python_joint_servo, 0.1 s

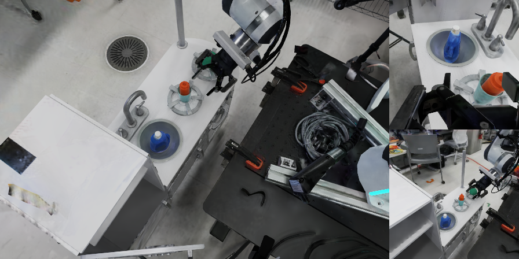R joints -27 65 6 -100 74 127 9, 553 -15 144, 28 78 -55, 96 -24 15, 71. Camera 283 408 1081, 20 -29 -94, -82 -57 0
arm.servo_j([-0.464, 1.137, 0.108, -1.747, 1.291, 2.216, 0.151])
arm.gripper.move(0.071)

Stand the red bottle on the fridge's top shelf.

arm.servo_j([-0.548, 1.208, 0.136, -1.679, 1.443, 2.127, 0.271])
arm.gripper.move(0.070)
